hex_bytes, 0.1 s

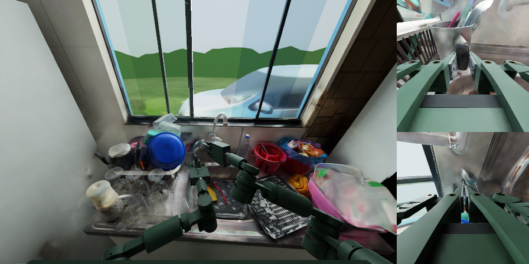R 34 445 574, -41 36 84, 11 93 -35, 2. L -15 562 563, -11 35 93, 99 0 12, 23. Base. Camera 631, 0 53 85, 100 0 0

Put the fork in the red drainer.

7D77967B981C7F4763FFF800800800800800800C80800800800
